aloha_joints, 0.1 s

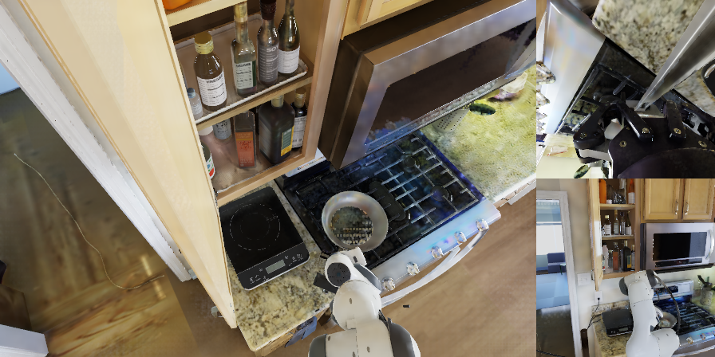R joints 16 36 -35 -130 -42 187 74, 582 -171 68, 35 -32 -88, 65 76 -2, 59. Camera 259 224 1419, 47 -15 -87, -29 -96 1
[0.277, 0.631, -0.602, -2.268, -0.734, 3.267, 1.289, 0.67]

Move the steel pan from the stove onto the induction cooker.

[0.245, 0.627, -0.571, -2.262, -0.721, 3.263, 1.280, 0.20]
